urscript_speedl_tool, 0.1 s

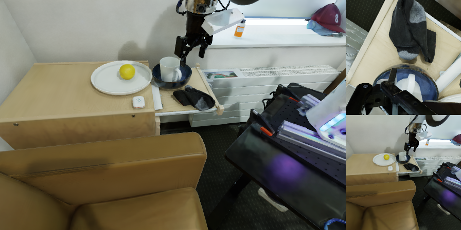R 85 298 552, 1 100 8, -77 6 -63, 84. Camera 487, 4 72 69, 100 -6 0

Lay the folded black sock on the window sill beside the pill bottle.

speedl(in_tool([-0.010, 0.022, 0.059, 0.01, 0.00, 0.02]), a=5)
rq_move(1)
